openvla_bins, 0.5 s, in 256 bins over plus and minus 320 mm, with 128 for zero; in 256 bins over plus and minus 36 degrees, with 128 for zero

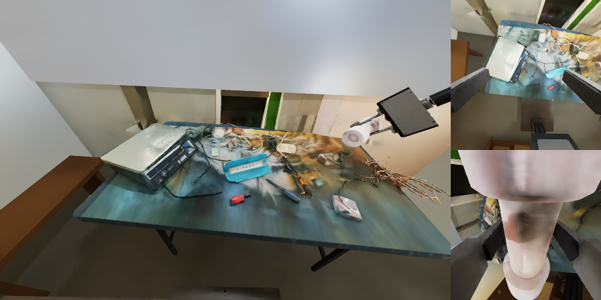R 581 -86 637, -49 39 78, 48 87 -13, 47. L -200 -359 323, 0 45 89, 100 0 0, 82. Base. Head 0 42. Camera 582, 0 -76 -65

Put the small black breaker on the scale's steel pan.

128 128 128 128 128 128 10 128 128 128 128 128 128 255 138 129 129 128 128
